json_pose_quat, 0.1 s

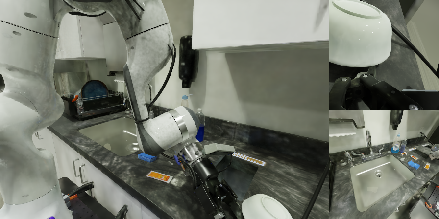R 256 -448 35, -36 -80 -48, -90 16 40, 88. Camera -88 -480 404, 78 56 -27, 58 -81 0
{"arm": {"position": [0.256, -0.448, 0.035], "rotation": [0.483, 0.624, -0.591, 0.168], "gripper": 0.088}}

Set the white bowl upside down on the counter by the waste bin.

{"arm": {"position": [0.254, -0.430, 0.036], "rotation": [0.464, 0.637, -0.594, 0.161]}}
